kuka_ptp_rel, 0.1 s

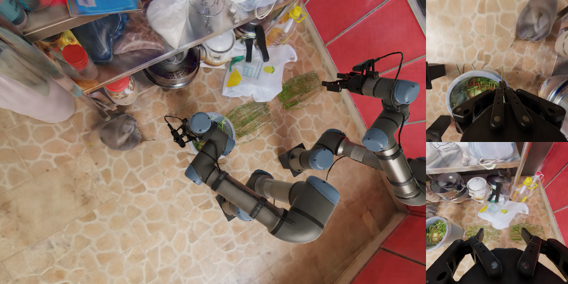R joints -73 -53 -111 -76 81 15, 374 -316 582, 51 0 -86, -2 -100 -1, 88. L joints -65 -88 -113 -69 90 -72, 465 318 331, 0 0 -100, 99 10 0, 3. Camera 415 509 1404, -4 -25 -97, -47 -85 24

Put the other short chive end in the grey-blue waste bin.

L: PTP_REL {A1 -2.61, A2 0.08, A3 -2.34, A4 2.18, A5 -0.01, A6 -2.62}
L: GRIP(2.5)
